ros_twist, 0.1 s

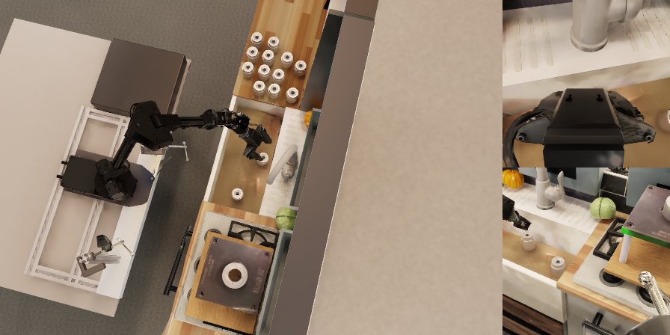R 350 199 -3, 62 -17 -77, -22 -97 4, 47. Camera 399 -114 1241, -5 20 -98, 97 24 0

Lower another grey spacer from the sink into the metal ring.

twist: {linear: {x: -0.015, y: 0.014, z: -0.055}, angular: {x: 0.00, y: 0.03, z: -0.02}}
gripper: {position: 0.048}
